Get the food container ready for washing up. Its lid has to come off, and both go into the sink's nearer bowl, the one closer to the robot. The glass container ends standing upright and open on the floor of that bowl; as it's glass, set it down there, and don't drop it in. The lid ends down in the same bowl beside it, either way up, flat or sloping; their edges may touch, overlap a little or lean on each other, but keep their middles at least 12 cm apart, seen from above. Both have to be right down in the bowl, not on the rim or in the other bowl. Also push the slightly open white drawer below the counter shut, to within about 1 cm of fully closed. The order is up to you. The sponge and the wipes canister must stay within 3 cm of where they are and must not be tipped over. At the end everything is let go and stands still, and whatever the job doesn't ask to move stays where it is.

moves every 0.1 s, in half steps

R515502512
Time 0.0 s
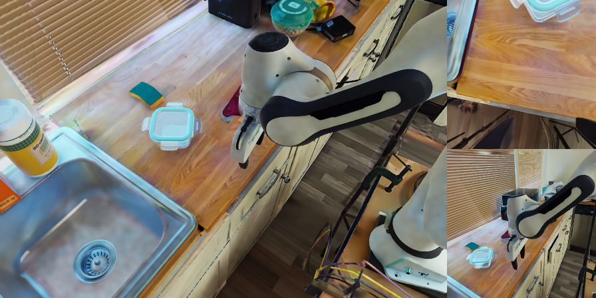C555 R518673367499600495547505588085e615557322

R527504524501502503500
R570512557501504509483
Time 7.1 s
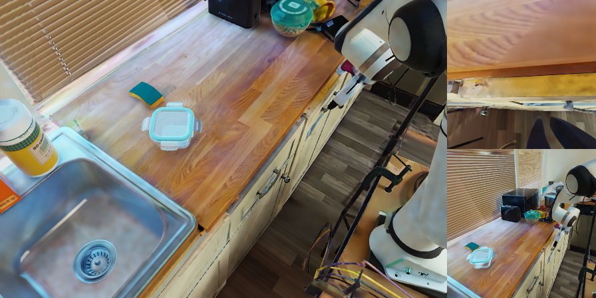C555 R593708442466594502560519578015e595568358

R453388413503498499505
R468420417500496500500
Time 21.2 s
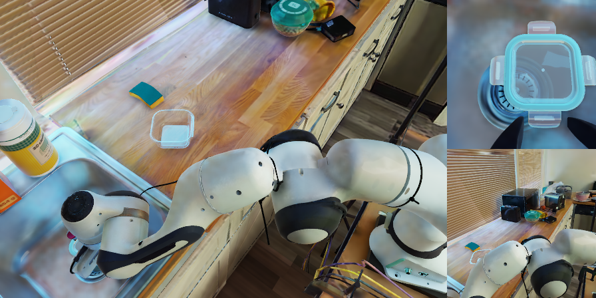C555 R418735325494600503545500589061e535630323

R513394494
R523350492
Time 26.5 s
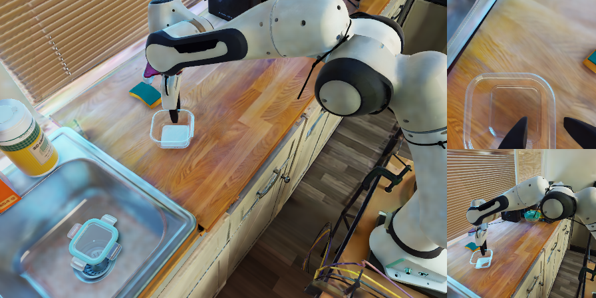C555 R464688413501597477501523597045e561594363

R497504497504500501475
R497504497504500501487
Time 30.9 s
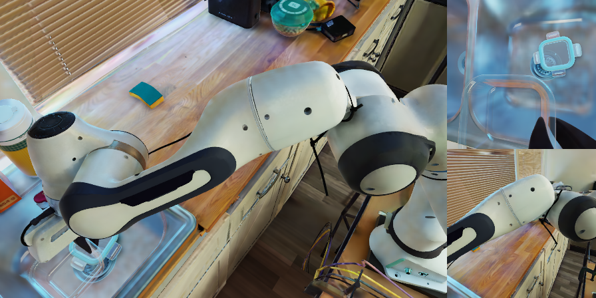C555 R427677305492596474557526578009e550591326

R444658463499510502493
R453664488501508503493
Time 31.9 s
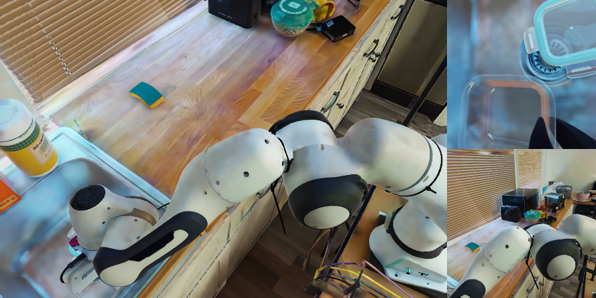C555 R424727302492596475561525575009e538616324

R472540495500498504493
R474538494
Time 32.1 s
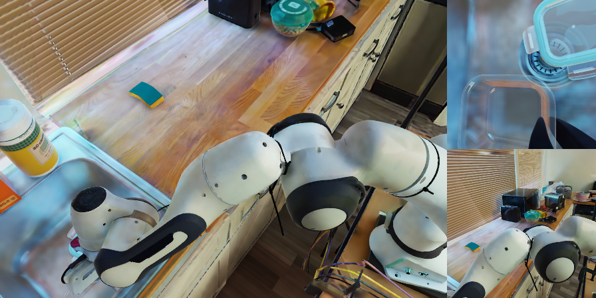C555 R424729302491596475561525575009e537618324

R474530494
R476526495
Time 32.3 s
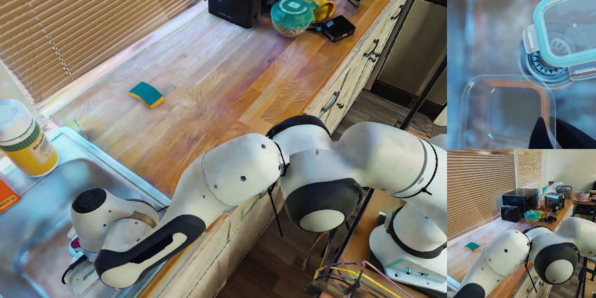C555 R424730302491596475561525575009e537619324

R476520495
R479516494
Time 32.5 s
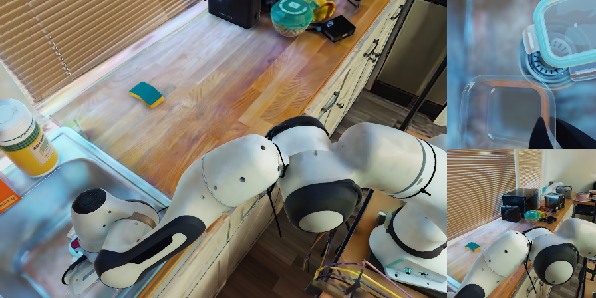C555 R423730302491596475561525575009e537619324

R481514495
R481514495
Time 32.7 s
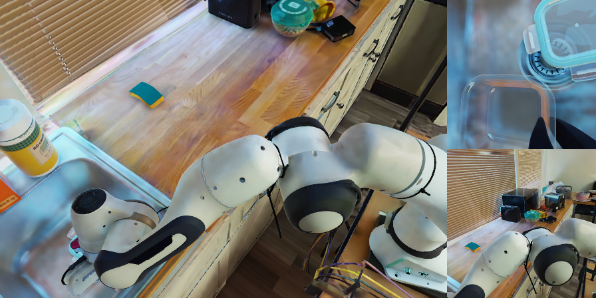C555 R423731302491596475561525575009e537620324

R483514495
R484508498
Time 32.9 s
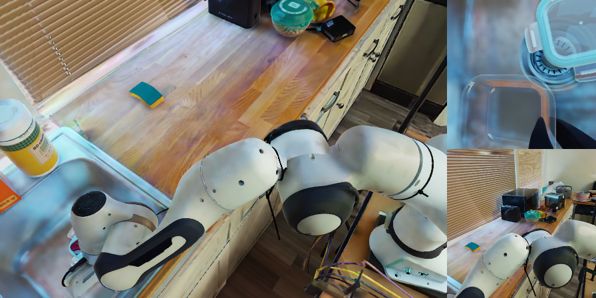C555 R422732301491596474560526575009e536622324

R485500500
R492498503
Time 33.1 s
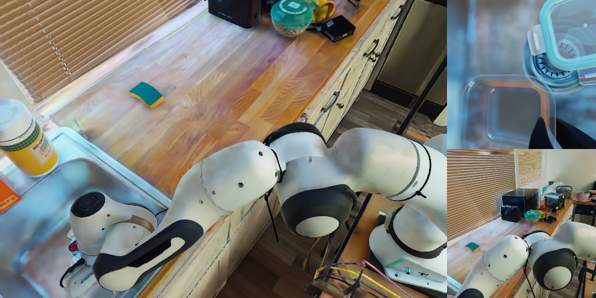C555 R421733301490596474560527575009e536623323

R499498504
R503498503
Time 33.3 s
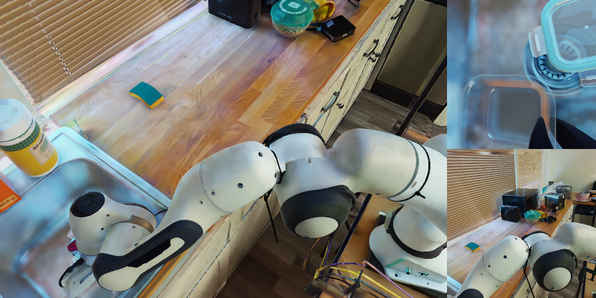C555 R420733301489596474560527575009e536624323

R505498504
R505498504
R505498504
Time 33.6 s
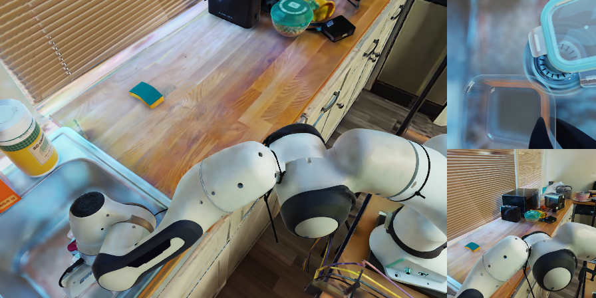C555 R420733301490596474560527576009e536624323

R506498502
R504498501
R504498501
R504498501
R504498501
R504498501500500500527
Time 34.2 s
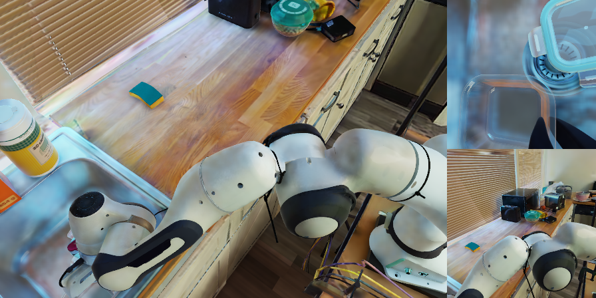C555 R420732302490596475560526576012e536624323

R504498501500500500527
R504498501500500500519
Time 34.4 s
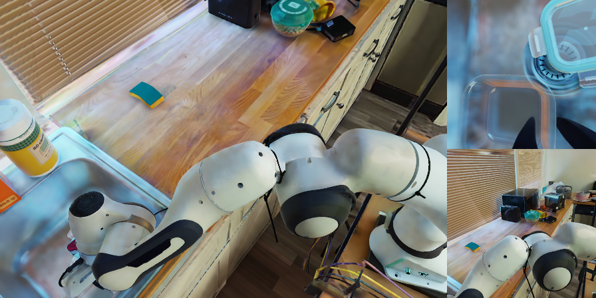C555 R420732302490596475560526576033e536624323

R504500500
R506502500
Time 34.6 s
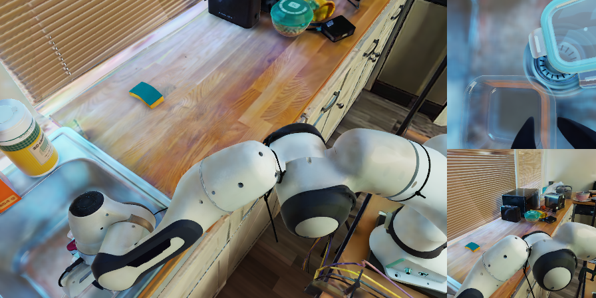C555 R420732302490596475560526576034e536624323

R506502500
R506502500
R507480505
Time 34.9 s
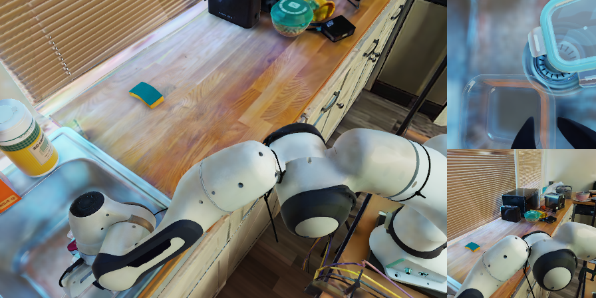C555 R421732302490596475560526576034e536623323

R506458511
R510422519503500499505
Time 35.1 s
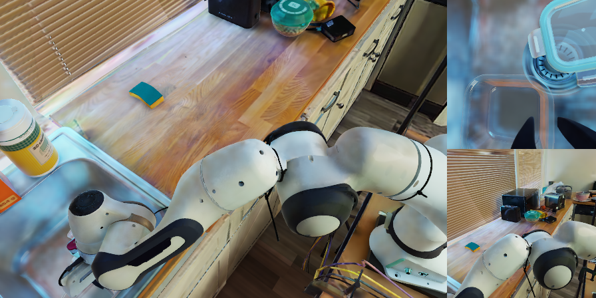C555 R420730302490596475560526576035e537621323

R515394523505500498505
R527360524516500491525
